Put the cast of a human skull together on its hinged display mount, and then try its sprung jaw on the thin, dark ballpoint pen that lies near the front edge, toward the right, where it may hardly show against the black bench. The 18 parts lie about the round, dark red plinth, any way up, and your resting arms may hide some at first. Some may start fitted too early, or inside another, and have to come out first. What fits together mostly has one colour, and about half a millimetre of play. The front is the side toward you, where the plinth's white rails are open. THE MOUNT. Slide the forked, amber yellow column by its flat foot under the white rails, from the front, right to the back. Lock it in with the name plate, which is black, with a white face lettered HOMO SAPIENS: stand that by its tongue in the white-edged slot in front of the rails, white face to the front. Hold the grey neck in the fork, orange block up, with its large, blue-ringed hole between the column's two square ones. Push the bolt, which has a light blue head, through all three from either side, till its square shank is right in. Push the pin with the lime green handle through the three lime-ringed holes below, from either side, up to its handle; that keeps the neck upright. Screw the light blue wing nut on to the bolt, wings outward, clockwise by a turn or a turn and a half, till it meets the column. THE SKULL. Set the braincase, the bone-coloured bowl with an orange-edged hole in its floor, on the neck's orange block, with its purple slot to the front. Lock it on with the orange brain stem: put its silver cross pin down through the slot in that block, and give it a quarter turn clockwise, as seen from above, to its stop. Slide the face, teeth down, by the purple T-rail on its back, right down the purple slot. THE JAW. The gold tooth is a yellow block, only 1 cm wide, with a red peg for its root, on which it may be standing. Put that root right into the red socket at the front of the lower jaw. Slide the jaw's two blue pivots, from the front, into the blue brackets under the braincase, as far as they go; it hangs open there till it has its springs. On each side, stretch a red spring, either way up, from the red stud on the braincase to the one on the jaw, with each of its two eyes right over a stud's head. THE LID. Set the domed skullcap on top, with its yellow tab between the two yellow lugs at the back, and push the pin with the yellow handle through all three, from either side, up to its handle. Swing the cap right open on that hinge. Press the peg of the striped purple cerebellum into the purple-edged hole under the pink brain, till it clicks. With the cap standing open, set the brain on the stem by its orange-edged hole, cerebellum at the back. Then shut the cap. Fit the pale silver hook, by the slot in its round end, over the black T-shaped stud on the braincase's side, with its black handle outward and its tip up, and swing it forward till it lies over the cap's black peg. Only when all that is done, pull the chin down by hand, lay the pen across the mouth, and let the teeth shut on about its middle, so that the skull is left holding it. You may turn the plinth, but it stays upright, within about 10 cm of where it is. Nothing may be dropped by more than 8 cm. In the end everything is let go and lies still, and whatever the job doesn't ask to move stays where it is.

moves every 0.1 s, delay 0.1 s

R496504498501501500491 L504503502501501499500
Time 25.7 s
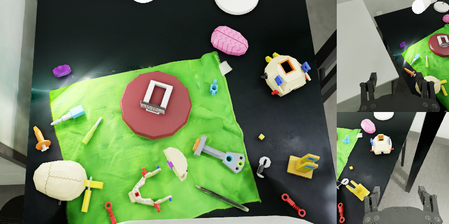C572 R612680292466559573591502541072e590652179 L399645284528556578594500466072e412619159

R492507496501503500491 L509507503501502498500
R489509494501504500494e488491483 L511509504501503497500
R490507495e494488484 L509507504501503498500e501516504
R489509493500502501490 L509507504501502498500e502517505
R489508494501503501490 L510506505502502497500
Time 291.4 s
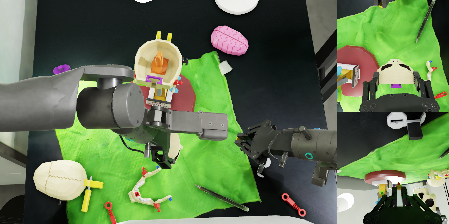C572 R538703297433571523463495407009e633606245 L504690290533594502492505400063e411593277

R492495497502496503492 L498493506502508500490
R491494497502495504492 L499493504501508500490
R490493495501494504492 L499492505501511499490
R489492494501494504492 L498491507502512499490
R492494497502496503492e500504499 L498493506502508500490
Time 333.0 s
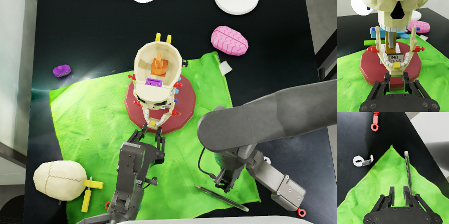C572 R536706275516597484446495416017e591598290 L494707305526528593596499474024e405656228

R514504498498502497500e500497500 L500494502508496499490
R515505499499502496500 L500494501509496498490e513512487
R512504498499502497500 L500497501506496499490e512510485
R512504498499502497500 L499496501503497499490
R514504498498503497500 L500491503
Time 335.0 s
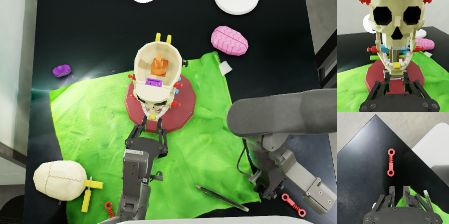C572 R560712271531590470433498426017e599602287 L494700307518513597598500481024e411661220

R508502498499501498500
R506502499499501498500 Le501501493
R505502499 Le501501493
R505502499499501498500
R506502498
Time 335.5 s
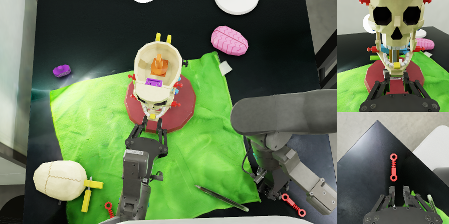C572 R563712270533589468431499427017e600602286 L494700307518513597598500481024e411662218

R505503499e503506498
R505503498499500498500e503506498
R504502498
R503502499
R503502499500501499500
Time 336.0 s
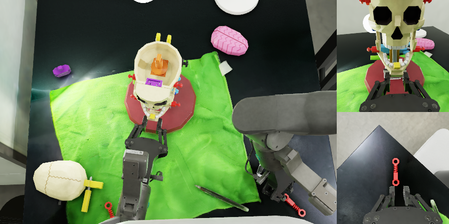C572 R565713269535588466431499428017e601603286 L494700307518513597598500481024e411662218

R504502499
R505502499499501498500
R505502499
R504502499
R504502499499501499500
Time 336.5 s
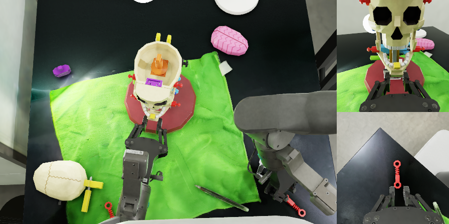C572 R567713269536587465430500428017e601604286 L494700307518513597598501481024e411662218

R504502499
R502501499
R501501498
hold
hold
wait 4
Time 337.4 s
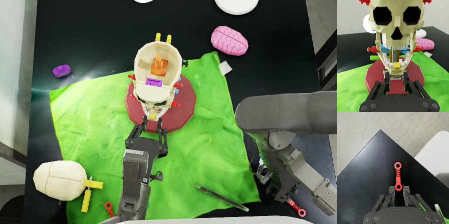C572 R568714269536586464429500429017e601604286 L494700307518513597598501481024e411662218

hold
L500500501501500499490
L500500501503500499490
L499500502
L499500502
L500499503
L500499503
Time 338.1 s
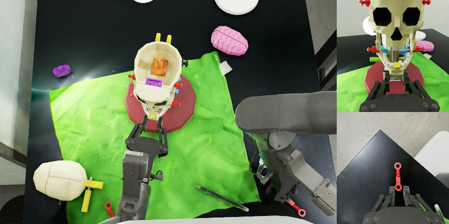C572 R568714269536586464429500429017e601604286 L494700308519511598598500481024e412662218

L500498503
L500498503
L500498504
L500499505
L500499504
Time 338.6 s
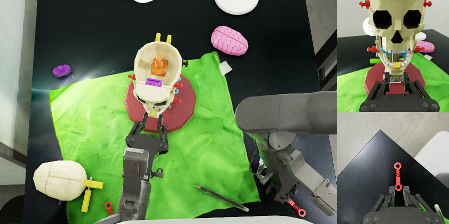C572 R568714269536586464429500429017e601604286 L494699309519511598598500481024e412662219

L500500504e502502497
L500500504e503502497
L500501503
L500501503
L500500504
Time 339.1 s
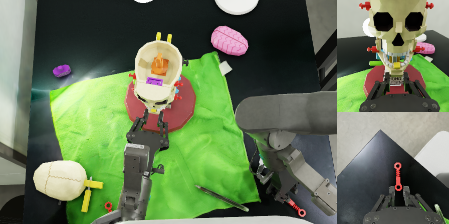C572 R568714269536586464429500429017e601604286 L495699311519510598598500481024e413663218

L500500504
L500500504
L500500505
L500499505
L500499503
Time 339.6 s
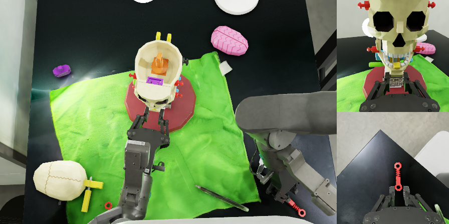C572 R568714269536586464429500429017e601604286 L495699312519511598598500481024e413663219

hold
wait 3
L501499501499499500490
L501500501
L501499501499498500490
hold
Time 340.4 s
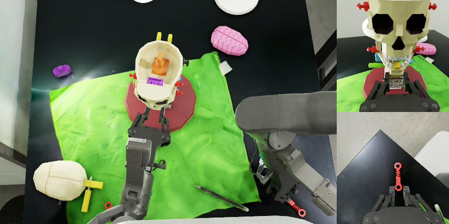C572 R568714269536586464429500429017e601604286 L495699313518511598598500482024e414663220

hold
L500501501501499500490
hold
L500502501501500500490
L500503501502500500490
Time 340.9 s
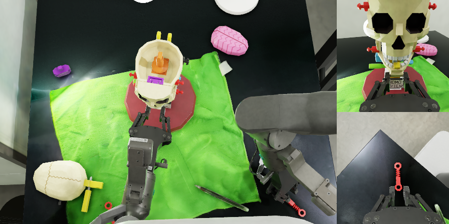C572 R568714269536586464429500429017e601604286 L495699313516511598599500483024e415664220

L500503501
L500503501502500500490
L500502501
L501502501502500500490
L501502501
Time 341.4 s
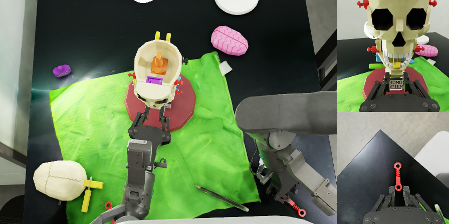C572 R568714269536586464429500429017e601604286 L495700314516508598599500484024e416664220

hold
hold
hold
L500500500500500500514
L500499500500500500511
L499499494500500500509
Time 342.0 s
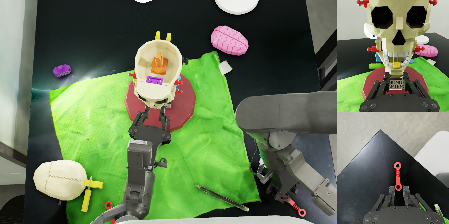C572 R568714269536586464429500429017e601604286 L495700314516507598599500484028e416665220

L498499488
L498500484
L499500489
L499500489500502500500
L498500487500503501500
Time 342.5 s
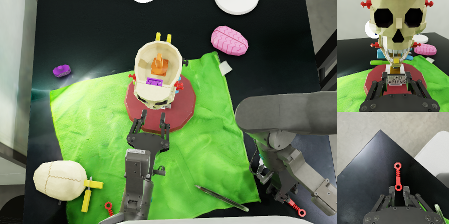C572 R568714269536586464429500429017e601604286 L494700310516507598599500484033e415664218

L498501484499504502500
L499500487499503502500e493495489
R502503499501499499500 L498502488499509505500e484488492
R503506497 L495504487499514508500
R502505496 L493503492500509506500
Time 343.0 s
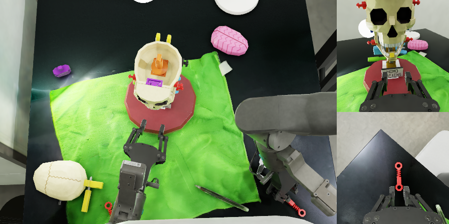C572 R568715269537586465430501429017e601604286 L493700303527508596596506472033e408659215

R502505496 L496503492500510506500
R503507496 L498503489499515508500
R504508495 L493504488499517511500
R504508496 L494503487499517511500
R504508496 L494503487499517510500
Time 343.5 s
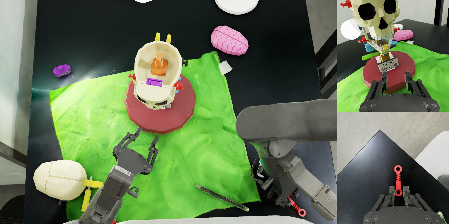C572 R569718267537586466430501428017e601607285 L491702298549515586584519449033e396648217

R504508496 L494503488499517510500
R504507496 L493503489500517510500e484475500
R504507497 L493503489500517510500e486477499
R503505498 L493503489499516510500
R502502499 L493502489499516510500
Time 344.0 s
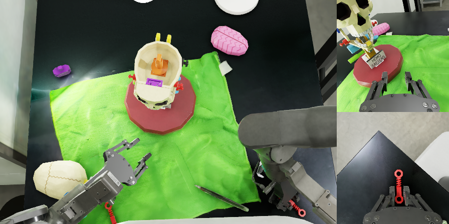C572 R571722265537586465430501428017e602610284 L489704291570526567560531426033e388636219

L493502490500516511496
L493502490500516511500
R500500500501500499483 L494502490500517510500
R500500500501500499483 L493502490500517510500
R500499499500500500492e503503498 L493502491500516511500
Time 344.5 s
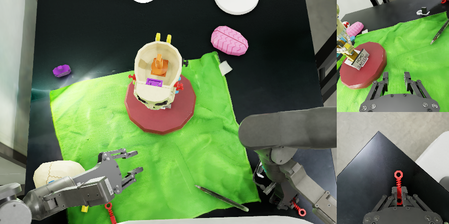C572 R571722265538586466430502429008e602610284 L486706284581541543528538412030e383626221

R500499500500500500494e504503497 L493502490500516511500
R499500499500500500494 L493501490499516510500
R499500500500500500494 L493502490499516510500
L493502491500516510495
L493502490500517510495
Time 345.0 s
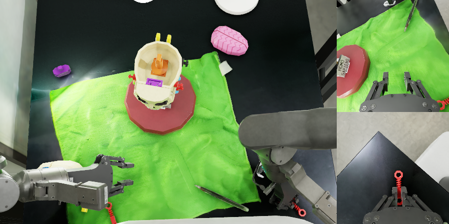C572 R571722265538586466430502429008e603611284 L482708277581557517493538408029e382622223

L493501491500517510500
L495501491499516510500e503508504
L495501491499516510500e504510505
L496501490499516509500
L495502490499517509500
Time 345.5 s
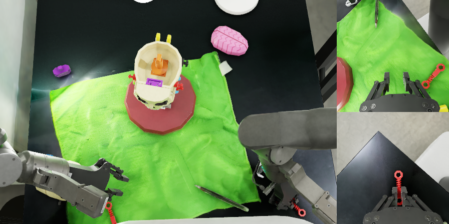C572 R571722265538586466430502428008e603611284 L479710272571570495461533414026e383624225

L495501492499517508500
L497501496499510505500
L497501496499509505500
L495503492498511507500
L497502494499510505500
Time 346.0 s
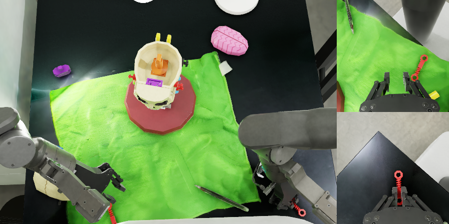C572 R571722265538586466430502429008e603611284 L476711267558578477438524426026e385628231

L497502494499509505495
L496502493499510505495
L497502495499509505500
L497502496499508504500
L497501496499507504500
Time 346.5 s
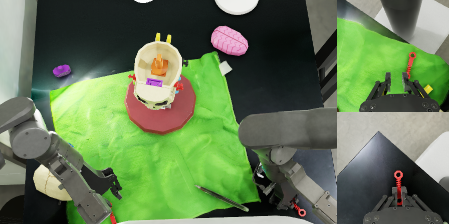C572 R571722265538586466430502429008e603611284 L474712264544583465422516439021e388631237

L497501495499507504500e502495514
L498502496499506503500e501493516
L497502497499505503500
L498501497499505503500
L498501496499505503500
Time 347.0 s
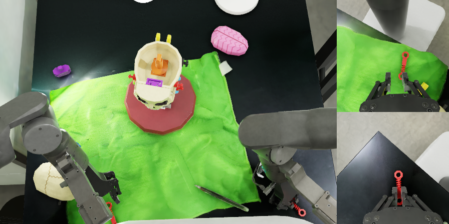C572 R571722265538586466430502429008e603611284 L472713262536585460416510447021e389630242

L499501498500503502500e501491512
L498501497500503502500e500488514
L496501497499505503500
L498500496499505503500
L499501496499505503500
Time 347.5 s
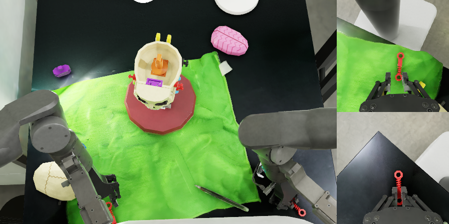C572 R571722265538586466430502429008e603611284 L471713260528586457411506454021e391628247

L497501496499505503500e503491514
L498501497499505502500e503488516
L496501498500505503500
L498501498500503502500
hold
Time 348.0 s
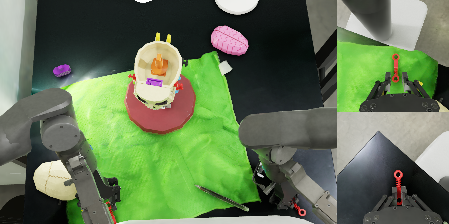C572 R571722265538586466430502429008e603611284 L470713259521586454408502461021e393626252

Le501494505
Le501494505
hold
hold
hold
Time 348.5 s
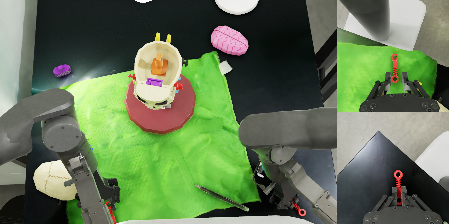C572 R571722265538586466430502429008e603611284 L470713258520586454408501462021e393625254

hold
hold
hold
hold
R500495500 L501502499
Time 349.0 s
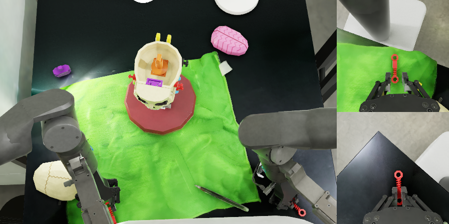C572 R571722265538586466430502429008e603611284 L470713258520586454408501462021e393624254

R500491500 L502505497
R500490501 L502506496
R500491500 L501506496e503491510
R500492500 L500505498e503489512
R501492500 L497505500
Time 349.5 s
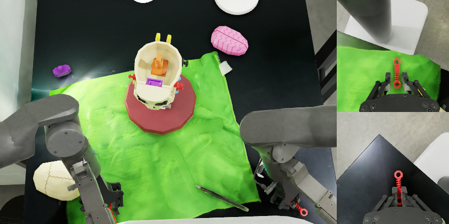C572 R571718265538586465430502429008e604608284 L472715257521586454408501462021e394624256

R501493501 L499504499
R500495501 L500503499
R500498500 L500504499e503493508
L500505498e504492510
L498505499
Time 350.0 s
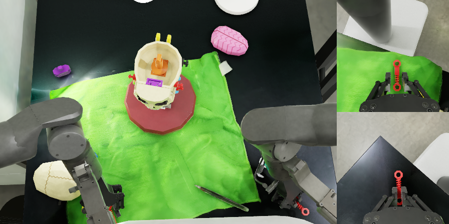C572 R571716265537586466430502429008e604607284 L472717256520586454408501462021e394621258

L499504499
L499504500
L499505499
L500505499e504495507
L500504498e504494508
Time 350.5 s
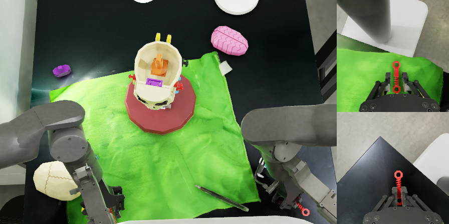C572 R571716265538586466430502429008e604607284 L472719255520586454408501462021e395621259

L498504500
L499504499
L499504499
L500504499
L500505499e503498505
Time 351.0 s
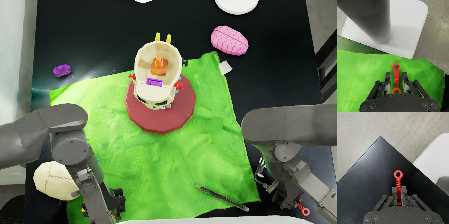C572 R571716265538586466430502429008e604607284 L472720254520586454408501462021e396619261

L499505499e503497506
L498503500500501501479
L499501501500501501479
L499500501500500500490
L498500501500500500493
